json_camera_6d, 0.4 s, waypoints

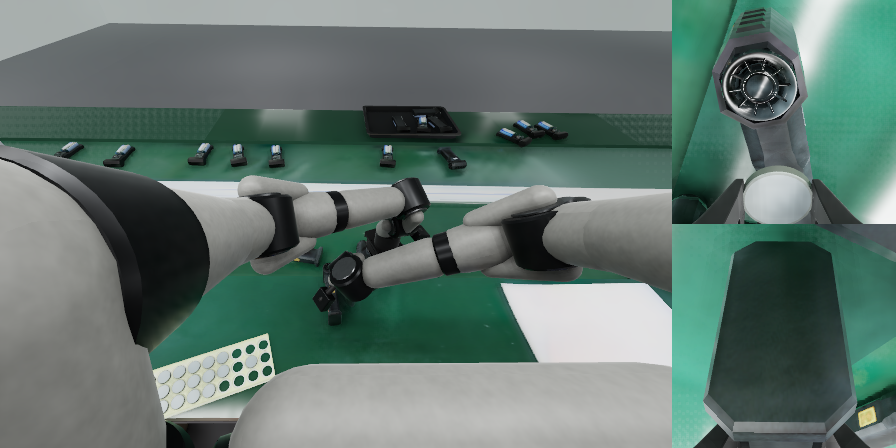R 69 159 701, 35 47 81, -55 -60 58, 28. L 115 107 690, -2 70 71, 38 67 -64, 25. Base. Camera 687, 1 -69 -72
{"right": {"position": [0.069, 0.159, 0.701], "rotation": [-0.764, 0.644, -0.047, -0.546, -0.605, 0.580], "gripper": 0.028}, "left": {"position": [0.115, 0.107, 0.690], "rotation": [0.926, -0.257, 0.277, 0.378, 0.665, -0.644], "gripper": 0.025}, "base": [0.000, 0.000, 0.000]}

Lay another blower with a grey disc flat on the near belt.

{"right": {"position": [0.068, 0.159, 0.702], "rotation": [-0.764, 0.644, -0.048, -0.545, -0.604, 0.582], "gripper": 0.000}, "left": {"position": [0.119, 0.111, 0.692], "rotation": [0.929, -0.259, 0.265, 0.371, 0.672, -0.641], "gripper": 0.021}, "base": [0.000, 0.000, 0.000]}
